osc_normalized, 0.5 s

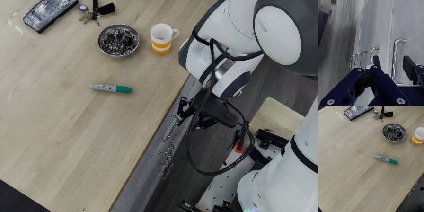R 301 -57 -52, 18 49 -85, 92 23 33, 41. Camera 153 297 819, 27 -37 -89, -81 -59 0

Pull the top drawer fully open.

[-0.003, -0.032, -0.100, 0.009, -0.001, -0.100, 0.05]
